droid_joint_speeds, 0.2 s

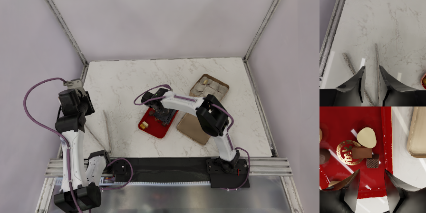R joints 54 119 94 -66 21 90, 244 6 57, 27 -20 -94, -57 -82 1, 42. L joints 15 45 52 -43 -1 0, 237 365 234, 79 20 -58, 25 -97 0, 23. Camera -190 -5 945, 50 4 -86, 0 -100 -4

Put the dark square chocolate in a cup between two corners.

[0.00, 0.00, -0.01, 0.01, 0.00, 0.00, 0.51, 0.00, 0.00, 0.00, 0.00, 0.00, 0.00, 0.73]
